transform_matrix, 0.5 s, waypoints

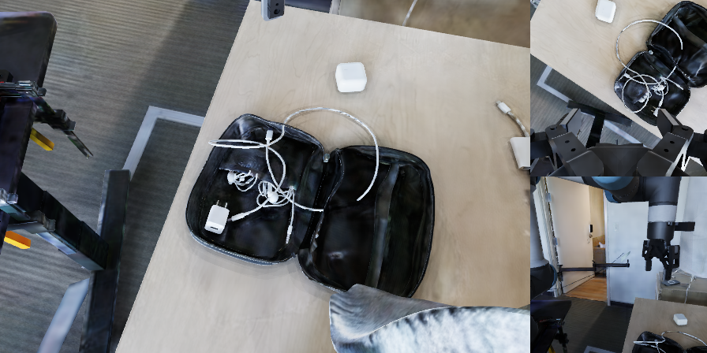R 496 -6 272, -1 -1 -100, 30 -95 1, 85. Camera 483 -372 554, 2 45 -89, 100 -6 0
matrix: 0.954 0.299 -0.012 0.496 0.299 -0.954 -0.009 -0.006 -0.014 0.005 -1.000 0.272; gripper: 0.085

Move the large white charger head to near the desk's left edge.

matrix: 0.593 0.805 -0.010 0.591 0.805 -0.593 -0.008 0.020 -0.013 -0.003 -1.000 0.189
